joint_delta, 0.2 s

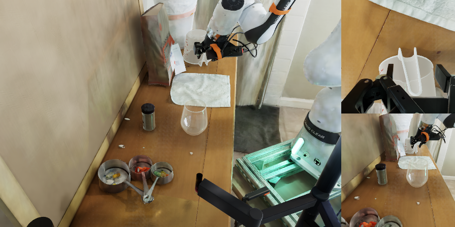R joints -17 8 25 -140 -88 167 102, 538 120 70, 54 -7 -84, 17 98 2, 62. Camera -415 715 680, 70 -32 -64, -41 -91 0

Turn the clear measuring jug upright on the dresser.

R504527497525455477530500
